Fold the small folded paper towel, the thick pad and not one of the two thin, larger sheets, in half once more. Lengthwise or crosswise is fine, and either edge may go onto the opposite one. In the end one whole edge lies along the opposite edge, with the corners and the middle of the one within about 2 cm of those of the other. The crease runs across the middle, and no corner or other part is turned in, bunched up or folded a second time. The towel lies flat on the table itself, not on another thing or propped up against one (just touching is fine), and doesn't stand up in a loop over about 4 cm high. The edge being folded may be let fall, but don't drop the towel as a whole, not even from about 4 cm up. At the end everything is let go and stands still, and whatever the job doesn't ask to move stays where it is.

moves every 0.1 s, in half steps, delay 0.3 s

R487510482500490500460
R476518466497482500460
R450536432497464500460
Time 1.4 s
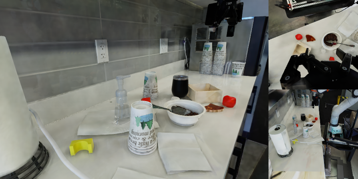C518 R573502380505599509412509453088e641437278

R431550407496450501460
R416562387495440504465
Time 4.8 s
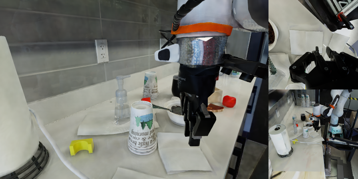C518 R530555322499600500496500400032e627425303

R509580492
R509564498
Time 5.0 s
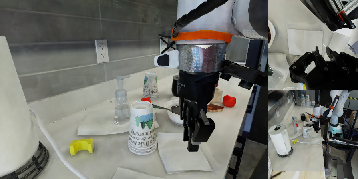C518 R529561320499600500498500400032e622424304

R507550502
R507530508
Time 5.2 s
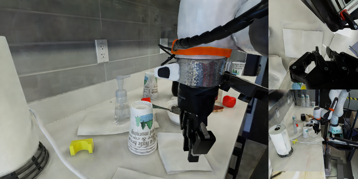C518 R529565319499600500498500400032e618424306

R508518512
R506508513
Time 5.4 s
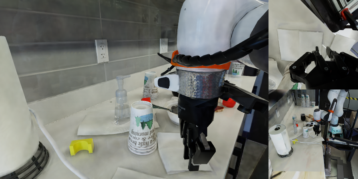C518 R529570318499600499498499400032e613424308

R506502513
R506502513
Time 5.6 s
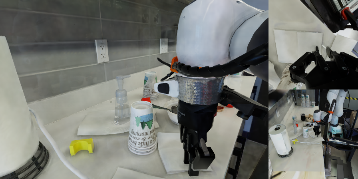C518 R529572317500600498498498400032e610424309

R506502513
R506502513
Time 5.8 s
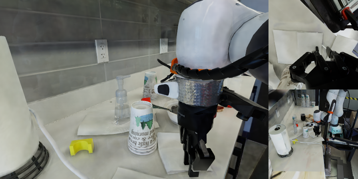C518 R529573317500600498498498400032e609424309

R505502509
R505502506
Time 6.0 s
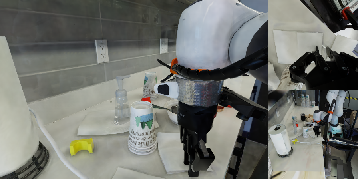C518 R529573318500600499497499400032e609424309

R504500502
hold
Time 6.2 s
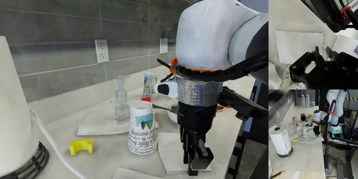C518 R529573319500600500496500400032e609424309

hold
hold
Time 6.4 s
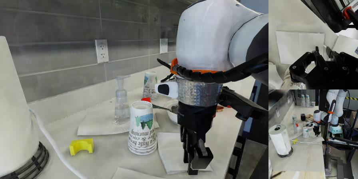C518 R530573319500600500495500400032e609424309

hold
R501498502500498500468
R501498502500498500468
R501498502500498500471
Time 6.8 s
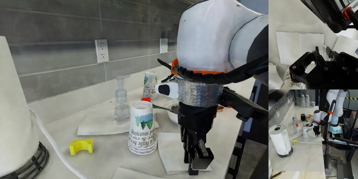C518 R530573319500600500495500400032e609424309

R501498502500498500480
R501498502500498500489
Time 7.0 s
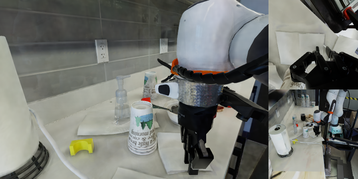C518 R530573319500600500495500400024e609424309

R501498502500498500491
R501498502500500500491
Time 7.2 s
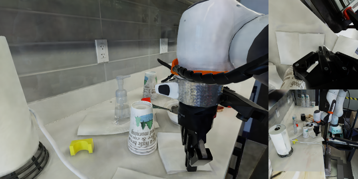C518 R530573319500600500495500400009e609424309

R501498502500500500491
hold
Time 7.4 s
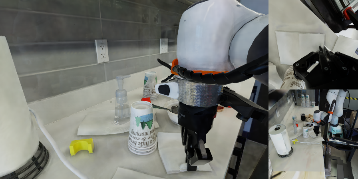C518 R530573319500600500496500400009e609424309

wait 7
R500478500
R502456499
R502426496
R501402492497500500491
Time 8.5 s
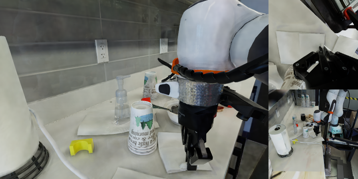C518 R530573319500600500495500400009e610424309

R496388495490500501491
R497384503486498502491
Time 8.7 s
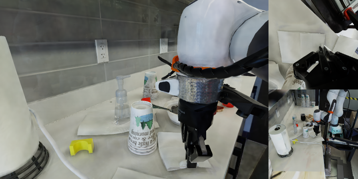C518 R530571320500600501496501400009e613424308

R500420524473500502491
R501456541460500503491
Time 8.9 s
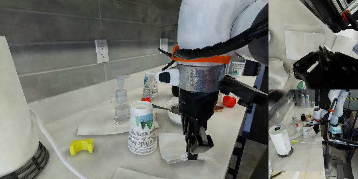C518 R530563321500600501495501400009e621424305

R499500548456500501491
R496528551455500499491
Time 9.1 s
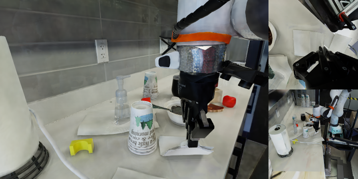C518 R530555323499600498496498400009e627425304

R491544548459498498491
R485550547462498496491
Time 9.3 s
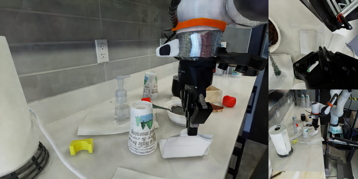C518 R532553328497599488496488401009e629425305

R481548545469500495491
R480544544475500495491
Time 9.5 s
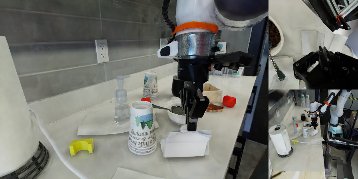C518 R533555332496598479496479402009e626424309

R479538539482500494491
R480532535486500496491
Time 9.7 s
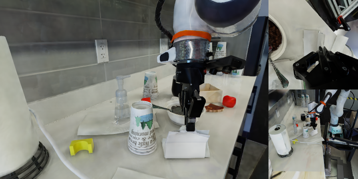C518 R534558336496596472497472404009e621423313

R480526533489500496491
R482522528490500498491
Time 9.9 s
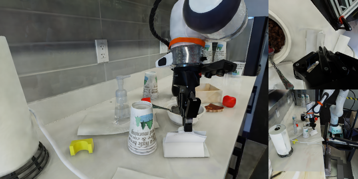C518 R533560339497595469497469405009e617423315

R481518524492502497491
R483516520493502498491
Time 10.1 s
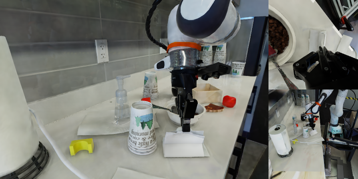C518 R533563342498595468497467405009e613423318

R482514513493502498491
R485510507493500498491
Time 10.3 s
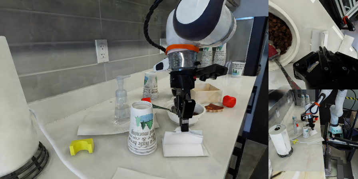C518 R533564344498594467497467406009e611423319

R484508503493500498491
R484508503493502498491
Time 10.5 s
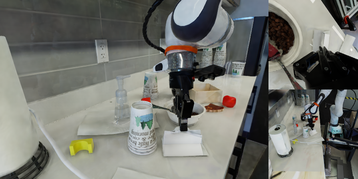C518 R533564345498594467497467406009e610424320

R486506502493502498491
R486506502493502498491
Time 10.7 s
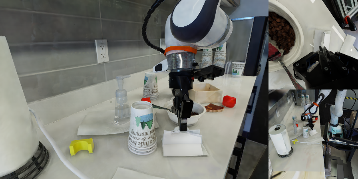C518 R533564346498594467497467406009e609424320

R487506500
R490506501
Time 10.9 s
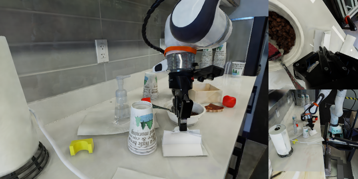C518 R533565346498594466497466406009e609424320

R494504500
R497502497
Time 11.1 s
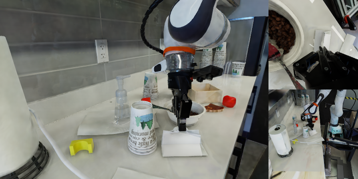C518 R532565346498594465496465406009e608424321

hold
R502498496
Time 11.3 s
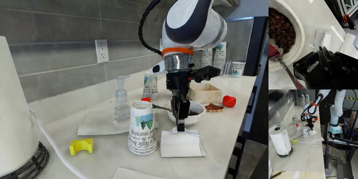C518 R531565346498593464496464407009e606424322

R502498496
R502498496
